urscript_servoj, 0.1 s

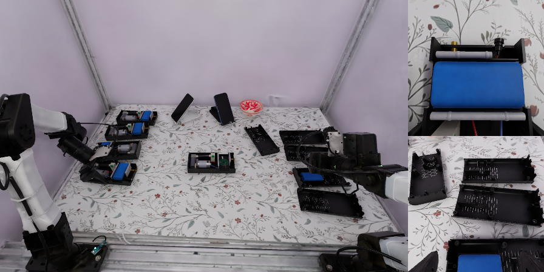R joints 9 58 24 -5 3 3, 303 -362 107, 78 6 -62, 7 -100 -1, 81. L joints 16 112 65 -58 33 113, 290 385 23, -4 -59 -81, -100 5 1, 94. Camera -186 2 643, 74 4 -67, 4 -100 -1
servoj([0.1503, 1.0077, 0.4189, -0.0909, 0.0514, 0.0606]) # right
rq_move(37) # right
servoj([0.2809, 1.9461, 1.1300, -1.0076, 0.5834, 1.9663]) # left
rq_move(2) # left

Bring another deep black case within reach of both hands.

rq_move(39) # right
servoj([0.2790, 1.9370, 1.1289, -1.0045, 0.5818, 1.9636]) # left
rq_move(0) # left
